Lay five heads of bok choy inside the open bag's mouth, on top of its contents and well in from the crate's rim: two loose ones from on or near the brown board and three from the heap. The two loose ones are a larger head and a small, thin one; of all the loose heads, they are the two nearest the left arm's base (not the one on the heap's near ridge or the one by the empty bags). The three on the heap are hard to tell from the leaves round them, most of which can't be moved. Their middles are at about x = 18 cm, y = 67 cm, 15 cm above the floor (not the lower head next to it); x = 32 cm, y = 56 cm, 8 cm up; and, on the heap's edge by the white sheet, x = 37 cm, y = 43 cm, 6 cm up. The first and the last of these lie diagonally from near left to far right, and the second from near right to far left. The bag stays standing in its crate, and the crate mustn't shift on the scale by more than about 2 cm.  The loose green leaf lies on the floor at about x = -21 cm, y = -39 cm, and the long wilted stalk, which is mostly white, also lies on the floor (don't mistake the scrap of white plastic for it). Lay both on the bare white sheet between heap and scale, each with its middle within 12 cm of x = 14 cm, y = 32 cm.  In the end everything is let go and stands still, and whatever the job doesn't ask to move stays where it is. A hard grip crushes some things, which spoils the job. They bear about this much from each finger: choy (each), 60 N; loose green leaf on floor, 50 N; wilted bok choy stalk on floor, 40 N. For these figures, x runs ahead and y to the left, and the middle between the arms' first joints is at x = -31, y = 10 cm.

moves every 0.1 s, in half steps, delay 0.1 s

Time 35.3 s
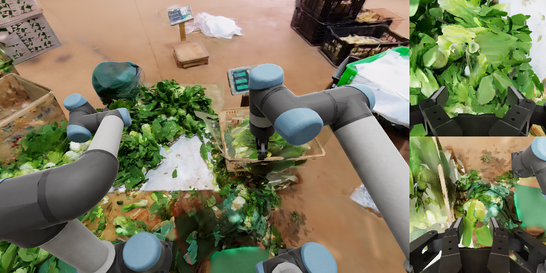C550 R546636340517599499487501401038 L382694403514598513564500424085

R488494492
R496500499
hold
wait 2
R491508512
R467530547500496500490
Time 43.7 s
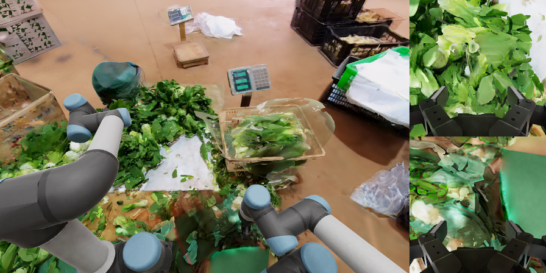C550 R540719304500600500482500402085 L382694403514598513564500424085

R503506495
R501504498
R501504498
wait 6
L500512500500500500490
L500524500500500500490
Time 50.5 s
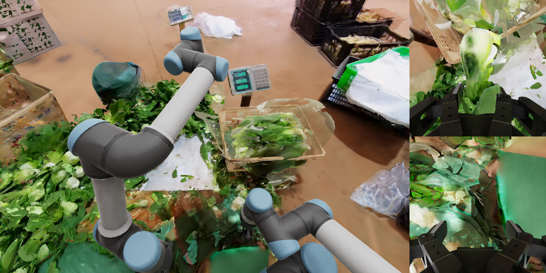C550 R540720303500600500482500402085 L501649433518598499457508410042

L669438434504546501490
L601466455502528501490
L543490480500512500490
L509502498
L501506502
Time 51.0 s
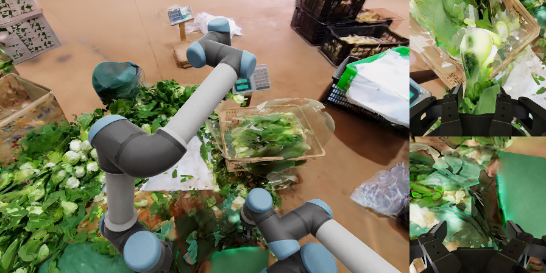C550 R540720303500600500482500402085 L525639423518598497437509422042

L501506502
L499508502
L499508502
L499506502
hold
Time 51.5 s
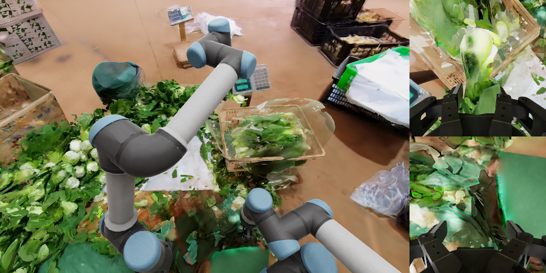C550 R540720303500600500482500402085 L525639423518598497437509422042

L534508505504510501490
L622522508513536506490
L740542500525570509490
L832564474534594511490
L734548470523566506490
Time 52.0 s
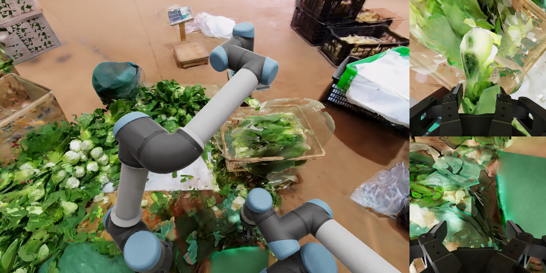C550 R540720303500600500482500402085 L553645423514599502418513444042

L729552442523564506490
L715552423521560506490
L686544432519552505490
L601526455512528503490
L536508483504510501490
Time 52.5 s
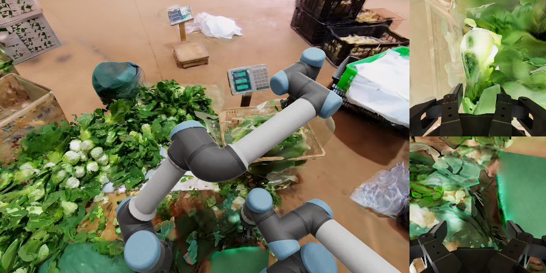C550 R540720303500600500482500402085 L601656411512598513401514490042

L528506487504508501490
hold
hold
hold
hold
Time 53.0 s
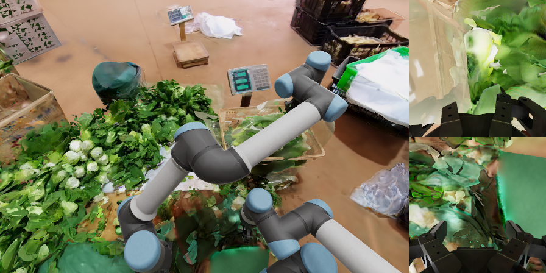C550 R540720303500600500482500402085 L605657409512598514401513494042

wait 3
L501510498
L501522498
L500530500
L498530499
L498526499
L498526499
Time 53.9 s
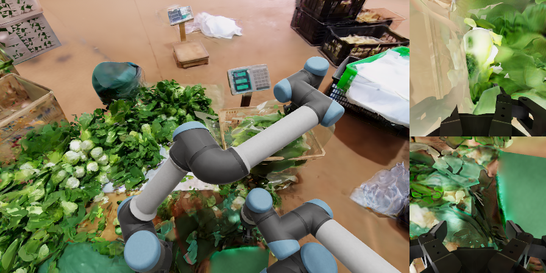C550 R540720303500600500482500402085 L605663409512598514401513494042

L498528499
L498532499
L498532499
L498536499
L498538499
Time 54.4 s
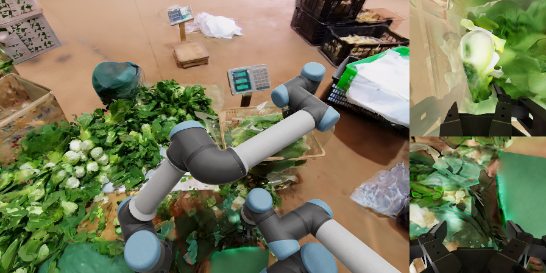C550 R540720303500600500482500402085 L605667409514598515401515494042

L498542499
L498542499
L500500500500500500490
L500500500
L500476500
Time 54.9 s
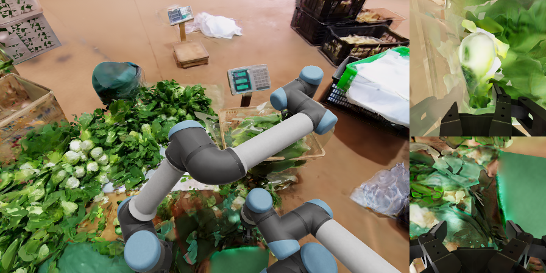C550 R540720303500600500482500402085 L606668409515598515401516494042

hold
L500506500
L500506500
L500504500
hold
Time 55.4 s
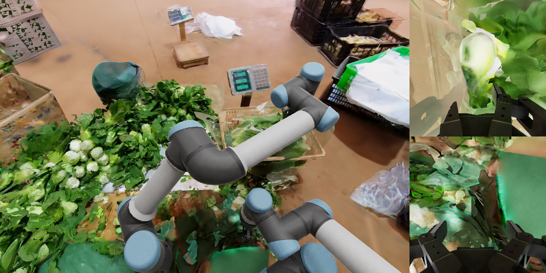C550 R540720303500600500482500402085 L605666409515598515401516494042

hold
L498492501
L495482503
L490480508510502503490
L484486512521504506490
L479488515529506508490
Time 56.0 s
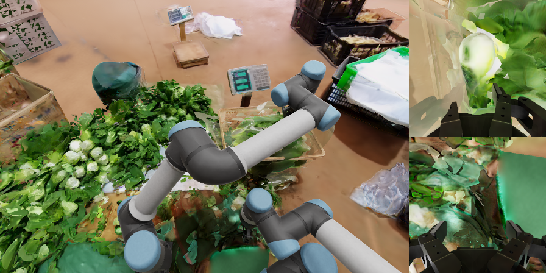C550 R540720303500600500482500402085 L605665409514597518401515495042

L479486515529506508490
L487494509517504505490
L495506503508502502490
L498510499
L498512499
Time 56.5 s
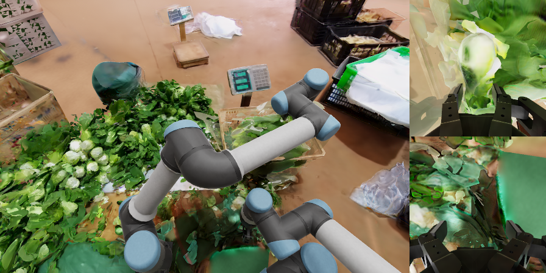C550 R540720303500600500482500402085 L602665412510594532401510500042

L498504499
L498504499
L498502499
L498504499
L500502500
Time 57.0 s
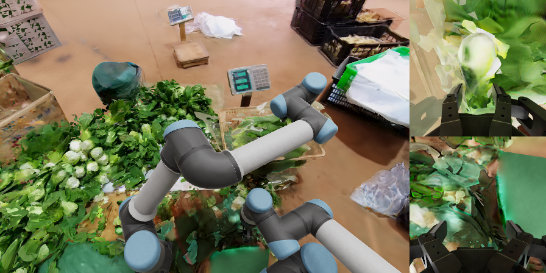C550 R540720303500600500482500402085 L602669412509594532400510500042

L500500500
L500500500
L498502499
L498502499
L498500499
